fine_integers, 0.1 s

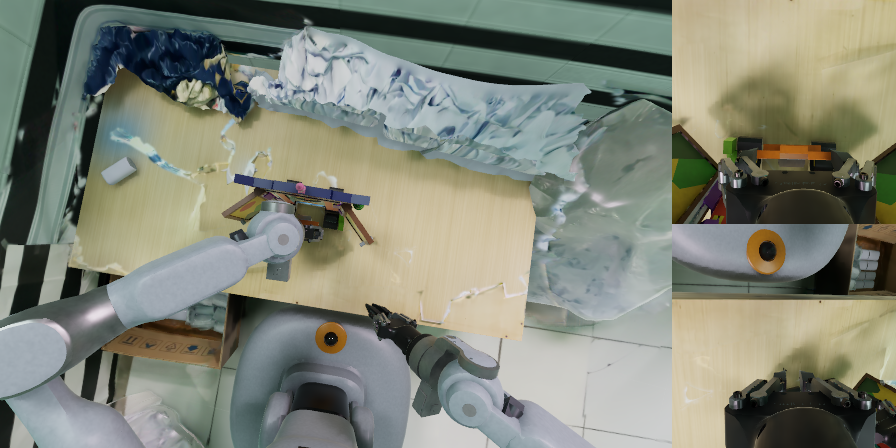R 347 -79 195, 23 47 -85, -6 88 47, 15. L 498 121 108, 9 -1 -100, -2 100 -2, 84. Camera 473 15 987, 6 2 -100, 15 -99 -1
34652,-7881,19528,-48,28134,7118,1549,49776,12116,10796,-371,30562,-244,8374

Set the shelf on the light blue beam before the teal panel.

34666,-7886,19541,-46,28133,7120,1584,51590,11265,11475,197,30028,-99,4265
